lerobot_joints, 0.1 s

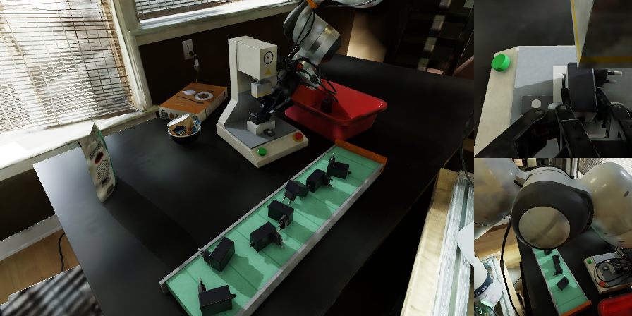R joints -33 55 -2 -81 53 108 47, 640 -219 100, 26 72 -65, 94 -34 0, 28. Camera 191 502 535, 51 -63 -59, -80 -60 -4
{"j1.pos": -32.6, "j2.pos": 55.1, "j3.pos": -2.0, "j4.pos": -80.5, "j5.pos": 53.2, "j6.pos": 108.4, "j7.pos": 46.8, "grip.pos": 32}

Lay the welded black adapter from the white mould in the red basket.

{"j1.pos": -32.5, "j2.pos": 54.6, "j3.pos": -2.1, "j4.pos": -81.0, "j5.pos": 53.1, "j6.pos": 108.4, "j7.pos": 46.8, "grip.pos": 1}
